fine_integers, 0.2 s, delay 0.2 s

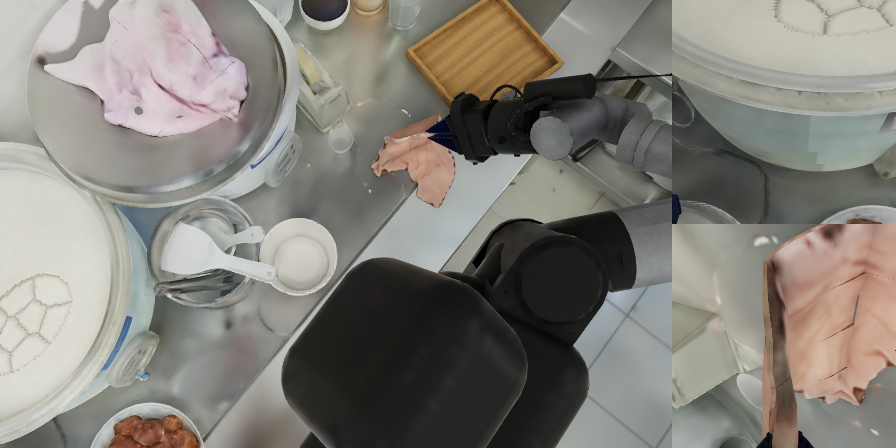R 219 -436 118, 63 7 -77, -75 32 -58, 10. L 346 404 300, 76 -33 -57, -41 -91 -2, 103. Camera 117 -4 1072, 14 -19 -97, -80 -60 0
21948,-43574,11781,-14821,20221,-4505,952,34613,40385,29980,25688,-5640,13572,10340

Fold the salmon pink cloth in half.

18589,-42606,10065,-14705,18251,-6393,0,34613,40385,29980,25688,-5640,13572,10340
